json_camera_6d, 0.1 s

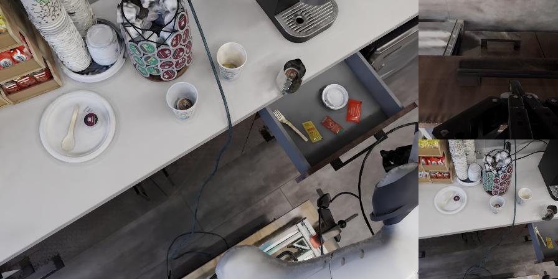R 557 46 1172, -22 -14 96, -85 51 -12, 0. Camera 1086, 0 -26 -96
{"arm": {"position": [0.557, 0.046, 1.172], "rotation": [0.473, 0.849, 0.235, -0.852, 0.509, -0.123], "gripper": 0.000}}

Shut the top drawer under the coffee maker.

{"arm": {"position": [0.567, 0.054, 1.204], "rotation": [0.471, 0.847, 0.248, -0.847, 0.512, -0.140], "gripper": 0.000}}
